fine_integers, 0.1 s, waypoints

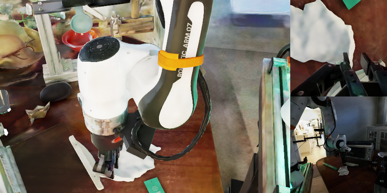R 438 224 43, 1 0 -100, -1 100 0, 27. Camera 237 618 660, 22 -72 -66, -96 -29 0
43764,22431,4305,-104,31357,19,2707

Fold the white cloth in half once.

44023,22294,3779,-154,31418,154,2724
